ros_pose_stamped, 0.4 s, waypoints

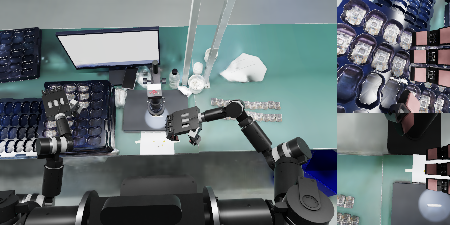R 373 -166 222, -79 30 -54, 62 45 -65, 74, tips -31 89 163, -11 167 191, -17 191 168, -15 210 139. L 561 447 232, 65 -47 -60, -35 -88 32, 33, tips -21 -99 158, -33 -129 147, -40 -151 125, -39 -170 99. Camera 60 -48 1466, 34 -2 -94, -4 -100 1
right_pose: {position: {x: 0.3732, y: -0.1662, z: 0.2220}, orientation: {x: -0.511, y: -0.714, z: 0.121, w: 0.464}}
right_gripper: {position: 0.0744}
right_thumb: {thumb_x: -0.0308, thumb_y: 0.0892, thumb_z: 0.1627}
right_index: {index_x: -0.0115, index_y: 0.1668, index_z: 0.1912}
right_middle: {middle_x: -0.0168, middle_y: 0.1912, middle_z: 0.1678}
right_ring: {ring_x: -0.0148, ring_y: 0.2102, ring_z: 0.1392}
left_pose: {position: {x: 0.5609, y: 0.4472, z: 0.2318}, orientation: {x: 0.888, y: -0.100, z: 0.389, w: 0.222}}
left_gripper: {position: 0.0326}
left_thumb: {thumb_x: -0.0206, thumb_y: -0.0987, thumb_z: 0.1577}
left_index: {index_x: -0.0334, index_y: -0.1285, index_z: 0.1469}
left_middle: {middle_x: -0.0400, middle_y: -0.1512, middle_z: 0.1250}
left_ring: {ring_x: -0.0389, ring_y: -0.1695, ring_z: 0.0986}

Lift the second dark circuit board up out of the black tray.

right_pose: {position: {x: 0.3731, y: -0.1662, z: 0.2221}, orientation: {x: -0.511, y: -0.713, z: 0.121, w: 0.464}}
right_thumb: {thumb_x: -0.0310, thumb_y: 0.0890, thumb_z: 0.1630}
right_index: {index_x: -0.0110, index_y: 0.1672, index_z: 0.1915}
right_middle: {middle_x: -0.0171, middle_y: 0.1909, middle_z: 0.1675}
right_ring: {ring_x: -0.0144, ring_y: 0.2107, ring_z: 0.1395}
left_pose: {position: {x: 0.5638, y: 0.4505, z: 0.1831}, orientation: {x: 0.890, y: -0.089, z: 0.392, w: 0.217}}
left_gripper: {position: 0.0317}
left_thumb: {thumb_x: -0.0208, thumb_y: -0.0986, thumb_z: 0.1578}
